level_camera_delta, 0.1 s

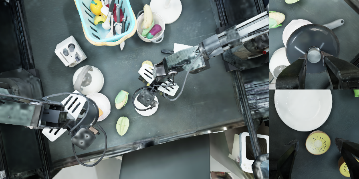R 75 702 51, -15 96 -23, -81 1 58, 69. L -180 580 -50, 13 99 -10, -62 0 -79, 25. Camera 727, 0 100 6, 100 0 0

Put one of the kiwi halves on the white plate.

R500500500500500500496 L500500500500500500487
